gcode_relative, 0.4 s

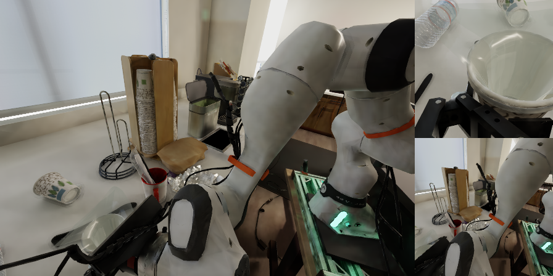R 640 387 87, 89 -13 -44, -14 -99 0, 82. Camera 381 555 528, 20 -86 -48, -96 -27 10

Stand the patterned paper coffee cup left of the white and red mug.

G91 G1 X-9.1 Y1.1 Z-18.8 A0.0 B0.0 C0.0 S81.7
